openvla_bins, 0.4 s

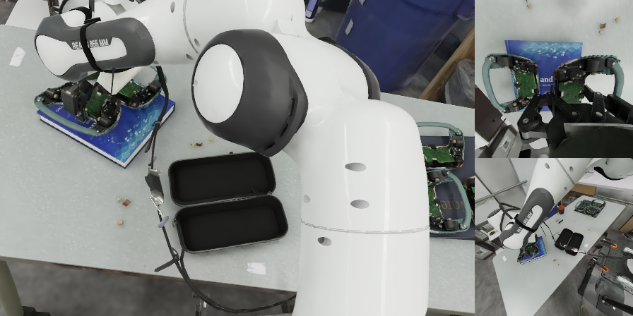R -312 -109 969, -21 59 78, -42 66 -62, 68. Camera 888, 18 -54 -82

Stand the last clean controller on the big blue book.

124 140 147 128 129 128 89
